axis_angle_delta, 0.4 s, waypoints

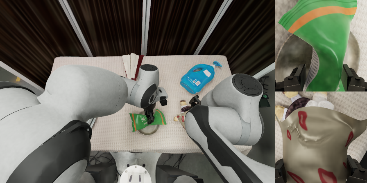R 327 -275 196, 1 0 -100, -87 -50 0, 63. L 343 -65 49, -41 -5 -91, -87 -26 41, 44. Camera 161 -16 842, 39 1 -92, 4 -100 0

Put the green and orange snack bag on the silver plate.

right gripper: 4.5
left position: 0.0 0.1 0.2; rotation: 0.35 0.93 0.07 0.1; gripper: 6.6
